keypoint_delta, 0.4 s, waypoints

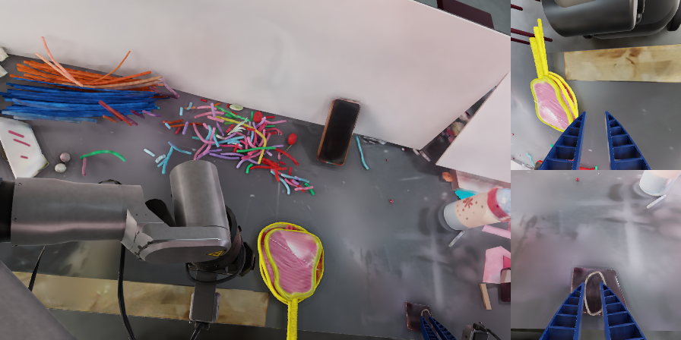R 727 826 3, 5 66 75, 100 -5 -2, 20. L 182 732 94, 35 92 -15, -93 36 9, 24. Camera 865, 30 88 37, 95 -32 0

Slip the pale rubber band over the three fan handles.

R419449542460544427419557428 L500500500496502501504498500
